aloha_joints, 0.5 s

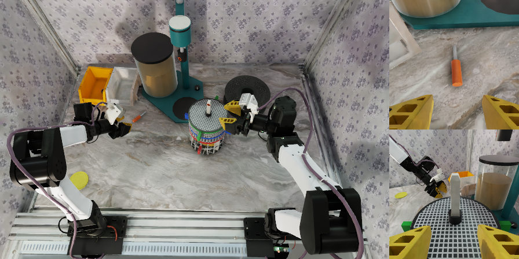R joints 4 75 40 21 -63 -13, 322 -133 243, 37 92 -12, 93 -38 0, 45. L joints 8 104 48 5 40 39, 407 264 45, 57 -55 -61, -70 -72 0, 47. Camera -84 -49 877, 48 2 -88, 1 -100 -2
[0.134, 1.817, 0.835, 0.081, 0.698, 0.681, 0.51, 0.072, 1.316, 0.702, 0.364, -1.101, -0.233, 0.49]

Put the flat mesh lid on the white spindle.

[0.045, 1.918, 0.840, 0.277, 0.587, 0.533, 0.52, 0.191, 1.409, 0.759, 0.475, -0.980, -0.172, 0.50]
